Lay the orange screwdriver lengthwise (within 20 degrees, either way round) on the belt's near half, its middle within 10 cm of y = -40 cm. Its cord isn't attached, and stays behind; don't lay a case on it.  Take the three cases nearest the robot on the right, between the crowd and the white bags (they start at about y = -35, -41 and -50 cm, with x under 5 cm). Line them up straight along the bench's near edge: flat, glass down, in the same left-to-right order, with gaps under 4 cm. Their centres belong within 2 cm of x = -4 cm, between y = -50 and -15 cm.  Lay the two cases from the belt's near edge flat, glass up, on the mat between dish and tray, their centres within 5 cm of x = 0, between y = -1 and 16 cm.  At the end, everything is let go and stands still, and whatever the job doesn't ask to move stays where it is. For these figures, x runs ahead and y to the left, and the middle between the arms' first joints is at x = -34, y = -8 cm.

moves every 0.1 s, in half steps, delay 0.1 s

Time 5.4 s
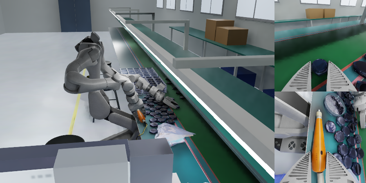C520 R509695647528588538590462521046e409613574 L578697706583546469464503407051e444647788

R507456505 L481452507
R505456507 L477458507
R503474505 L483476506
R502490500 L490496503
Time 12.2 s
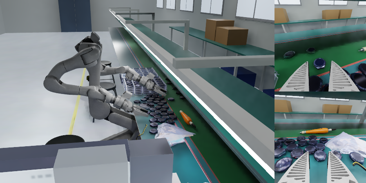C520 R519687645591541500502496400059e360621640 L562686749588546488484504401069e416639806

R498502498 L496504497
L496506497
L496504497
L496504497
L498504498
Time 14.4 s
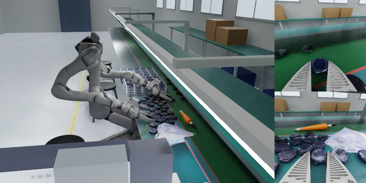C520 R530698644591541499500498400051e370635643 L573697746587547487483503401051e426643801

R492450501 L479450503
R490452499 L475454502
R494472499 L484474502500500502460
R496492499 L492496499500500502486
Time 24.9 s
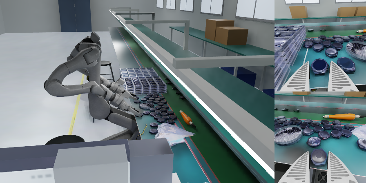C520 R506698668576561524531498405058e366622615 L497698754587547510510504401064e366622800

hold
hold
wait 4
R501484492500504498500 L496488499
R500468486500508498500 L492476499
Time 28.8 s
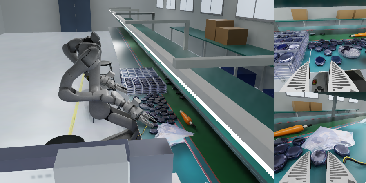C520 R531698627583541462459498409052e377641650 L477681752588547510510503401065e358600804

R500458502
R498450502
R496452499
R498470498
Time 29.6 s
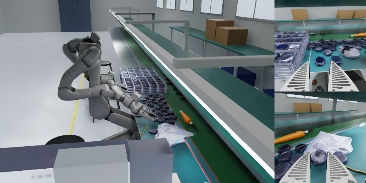C520 R531688627583541462459498409052e376640649 L477681752588547510510503401065e358600804

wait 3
R491498505478488501490
R484494512455474504490
R475496521430460508490
R469494522416452510490
R464498525407446511490
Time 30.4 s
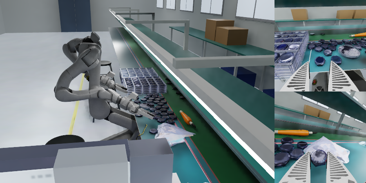C520 R528685629589530466478462410052e373637635 L477681752588547510510503401065e358600804

R462498527403444512490
R461500529401444512490e508448374
R461500529401444512490e522442378
R462508527400450508490
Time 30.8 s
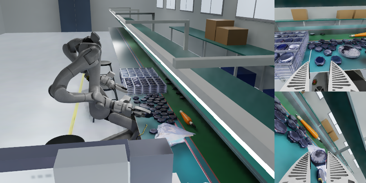C520 R522681635597518485509412454052e374629610 L477681752588547510510503401065e358600804

R466510525399454501490
R472518522398460489490
R483518522398462479490
R489524519397466471490
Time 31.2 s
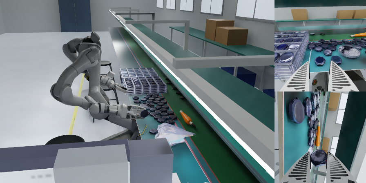C520 R514683642599512506510404528052e382623594 L477681752588547510510503401065e358600804

R496522516398468465490e513538520
R495528518398468463490e497536536
R485540520396468465490
R483548518404470468490
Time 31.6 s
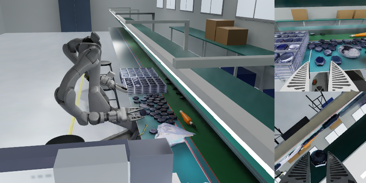C520 R512685648596498527477445580052e386629595 L477681752588547510510503401065e358600804

R486548512409474471490e494522529
R493548503436484481490e489520531
R492548497463492491490
R499534496482498495490
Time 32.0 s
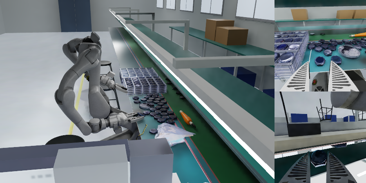C520 R508693653590499544456498590052e385633600 L477681752588547510510503401065e358600804

R507522491
R507510493500502500515
R507502497500500500515
R507498495500502500514
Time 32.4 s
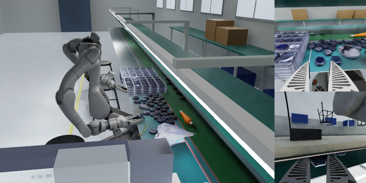C520 R508697653589501545455503589057e386635602 L477681752588547510510503401065e358600804

R505498495500502500505e497504508
R505500493
R503504494
R503502494
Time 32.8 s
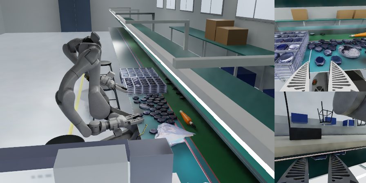C520 R508697653589500545455503589065e386635602 L477681752588547510510503401065e358600804

R503502496
R503500496
hold
hold
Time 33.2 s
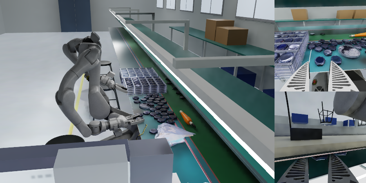C520 R509697652590501544456503590065e385635602 L477681752588547510510503401065e358600804

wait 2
R497488495504502501500
R491474493510504503500
R492466485527510510500
R495464477542516516500
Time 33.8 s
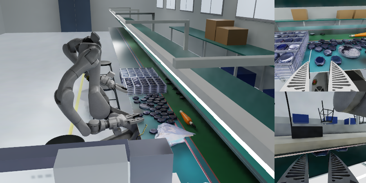C520 R508694650591500541459496591065e384633601 L477681752588547510510503401065e358600804

R498466475565526524500
R505470468582532530500e473466494
R509470469590536533500e471462494
R509474469594538536500
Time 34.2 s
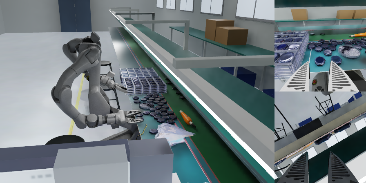C520 R510688641598503521484446583065e380627598 L477681752588547510510503401065e358600804

R508476473596538534500
R508476473596536532500
R510476471595540526500
R508480473594542520500
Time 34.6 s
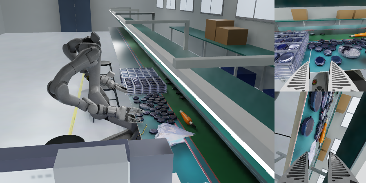C520 R513685632598520499520406529065e375618597 L477681752588547510510503401065e358600804

R509484469592550507500
R509488465591558499500
R514492460590564493500
R518488458587568488500
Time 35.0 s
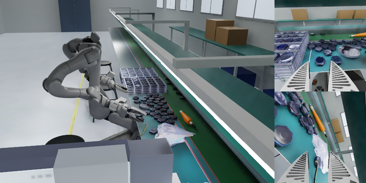C520 R514685625592533481523413457065e367619611 L477681752588547510510503401065e358600804

R519490456587570488500
R519490454587572486500
R519492456583568488500
R516496460580566490500
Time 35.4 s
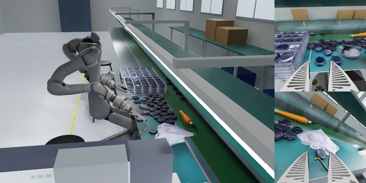C520 R516685617581545463485455412065e366627642 L477681752588547510510503401065e358600804

R515496468568554492500
R514496476556544492500e591538610
R510496489531524494500e555526551
R508492497508508497500
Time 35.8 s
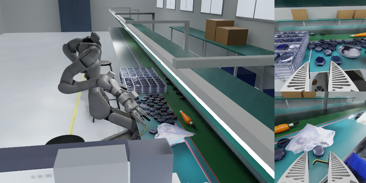C520 R518686611570559459452496412065e379634669 L477681752588547510510503401065e358600804

R504498501
hold
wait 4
R511516494
R522532485
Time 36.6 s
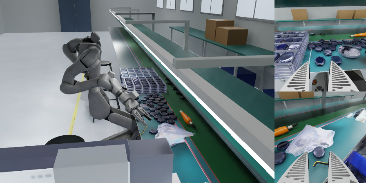C520 R518686610569559459450498413065e382636670 L477681752588547510510503401065e358600804

R535544483
R541548484e530544462
R536542487e521540453
R531530484
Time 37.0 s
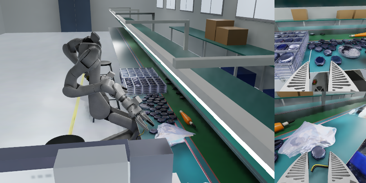C520 R524695607569560459450498413065e387642667 L477681752588547510510503401065e358600804

R526516490
R521506493e513522466
R514500498502498498460e505516468
R507496495498498500460
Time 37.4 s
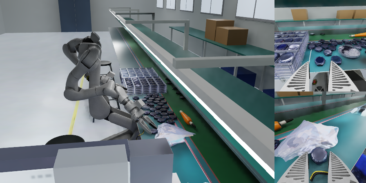C520 R528698605569560459450498413058e390646662 L477681752588547510510503401065e358600804

R502498498500500500460
R502500500500500500460
R502498500500500500460
R500478500
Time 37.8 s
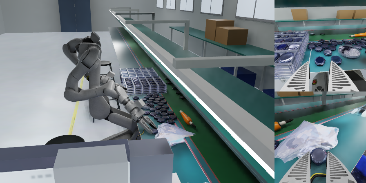C520 R528698605569560459450498413051e390647660 L477681752588547510510503401065e358600804

R500460500
R502450500e509510483
R502448498e511514477
R503466496
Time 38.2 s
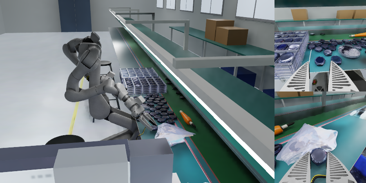C520 R528691605569560459450498413051e392649660 L477681752588547510510503401065e358600804

R502486498
hold
hold
R499494510480484501490
R497490520459470504490
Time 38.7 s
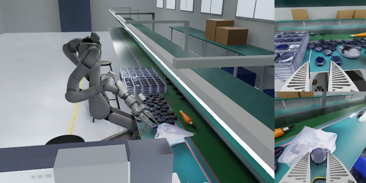C520 R529688605570559459452496412051e391649655 L477681752588547510510503401065e358600804

R492492527440454509490
R490488529430448512490
R489486537422442511490
R490486539420440510490
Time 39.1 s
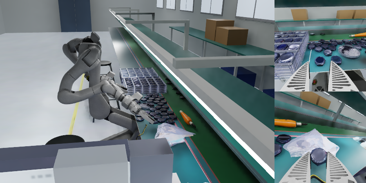C520 R528684610580545460480457412051e381643629 L477681752588547510510503401065e358600804

R490488541419438512490
R490488541419438514490
R488492541419442512490
R488494541420444510490
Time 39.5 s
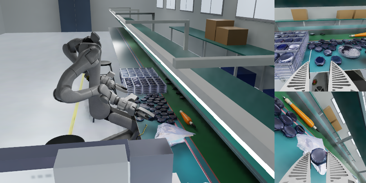C520 R527680618591533474515416449051e386630597 L477681752588547510510503401065e358600804

R489498533419448504490
R490500529419452500490e591452428
R493498519426462493490e570480462
R494502511435470488490
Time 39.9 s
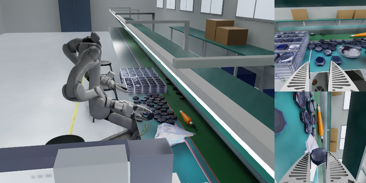C520 R523681626596526490527404508051e401620580 L477681752588547510510503401065e358600804

R499504506434472482490
R484518510428470481490
R472532510416468478490e468526528
R468536513409466475490e463530533
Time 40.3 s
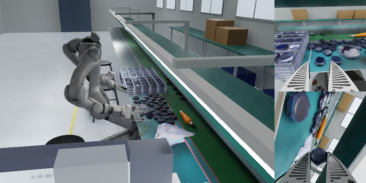C520 R522680628599512500510415551051e402621580 L477681752588547510510503401065e358600804

R461548517399464473490e456530538
R460552514393462472490e453528542
R456564510396464477490e453524544
R453572503402468480490e457522542
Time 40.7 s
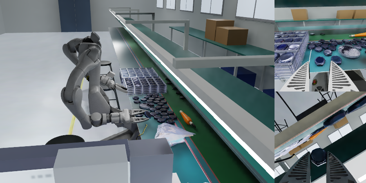C520 R518682633598497520480459589051e396626586 L477681752588547510510503401065e358600804

R460572496431480488490
R475562492460490494490
R490538499482496497490
R501526496494500499490
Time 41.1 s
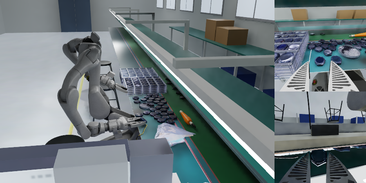C520 R512694634594500535465501594051e391630592 L477681752588547510510503401065e358600804

R500514500498500500516e491514519
R500504502500500500516e490508515
R499504496500502502515
R496506499500502502505
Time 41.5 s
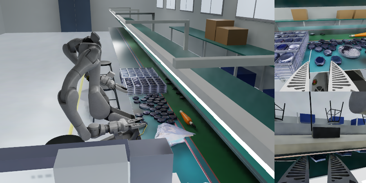C520 R513695634594500535465503594062e391633595 L477681752588547510510503401065e358600804

R496506499
R496506499
R498504500
hold
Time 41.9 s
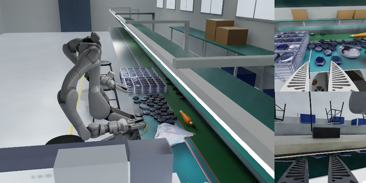C520 R512696634594500534466503594065e390632595 L477681752588547510510503401065e358600804

hold
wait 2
R490484497
R481468493
R459452488
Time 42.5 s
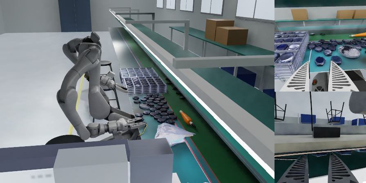C520 R511694633594500534466503594065e389630594 L477681752588547510510503401065e358600804

R442444483
R434448482e448438494
R434456482e447446506
R457478488
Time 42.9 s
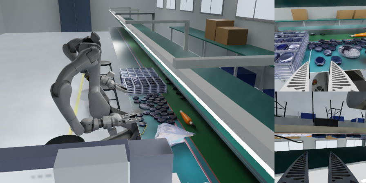C520 R502683630594500535465504594065e383620591 L477681752588547510510503401065e358600804

R482492495
R498496500
R502496498
R502496500
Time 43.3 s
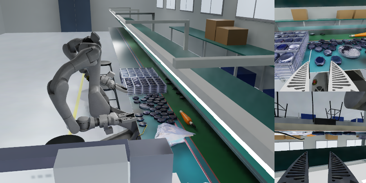C520 R498682629594501534466503594065e379617592 L477681752588547510510503401065e358600804

R502494500
R502496500
hold
hold
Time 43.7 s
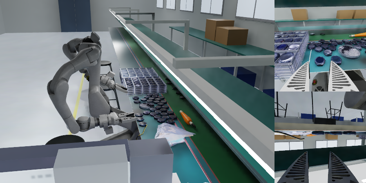C520 R498682629594501534466503594065e379617592 L477681752588547510510503401065e358600804

hold
hold
hold
hold
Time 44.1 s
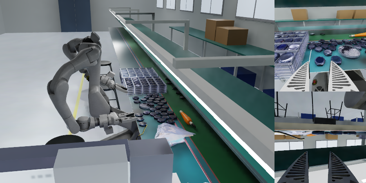C520 R498682629594501534466503594065e379617592 L477681752588547510510503401065e358600804

hold
hold
hold
hold
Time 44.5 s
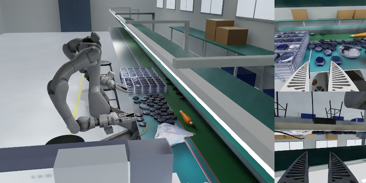C520 R498682629594501534466503594065e379617592 L477681752588547510510503401065e358600804

done
